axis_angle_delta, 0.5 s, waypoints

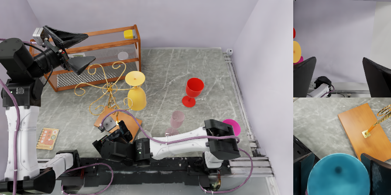R 91 134 145, 66 58 -48, 66 -75 0, 89. L 261 171 501, 71 -70 -1, 2 1 100, 89. Camera -189 -3 949, 51 -2 -86, -1 -100 2

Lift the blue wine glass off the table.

right position: -0.2 -0.1 0.1; rotation: 0.88 -0.05 0.47 0.8; gripper: 9.0
left position: 0.0 0.0 0.0; gripper: 9.0
